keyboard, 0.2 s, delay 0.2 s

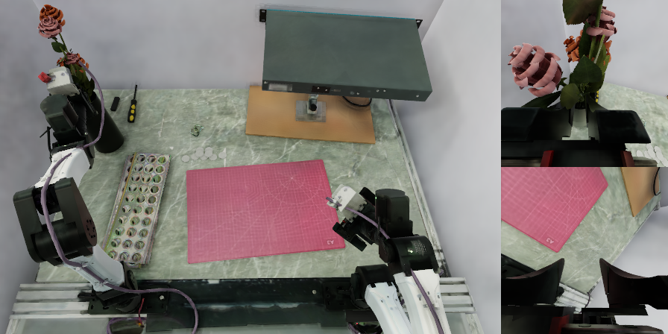R 301 820 341, -16 74 65, 60 -45 66, 75. L -462 709 658, -27 7 96, 96 -7 28, 18. Camera 949, 1 85 52, 100 -1 0

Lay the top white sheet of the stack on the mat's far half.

R> a6 f6 w15 k5 e6 j1 x22 L> d1 r1 s3 z32
